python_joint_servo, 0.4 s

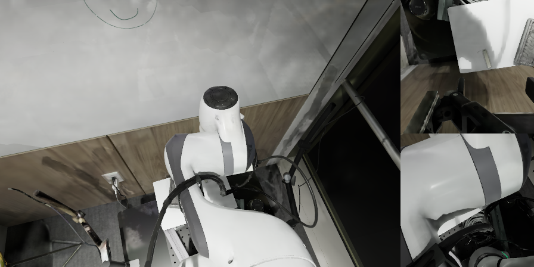R joints -6 -43 -3 -161 -5 118 0, 311 -57 308, 3 -1 -100, 12 99 -1, 76. Camera 15 69 1047, 48 -13 -87, -27 -96 0
arm.servo_j([-0.112, -0.756, -0.058, -2.802, -0.083, 2.057, 0.001])
arm.gripper.move(0.076)

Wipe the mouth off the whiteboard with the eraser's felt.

arm.servo_j([-0.052, -0.432, 0.001, -2.703, 0.017, 2.029, 0.120])
arm.gripper.move(0.077)
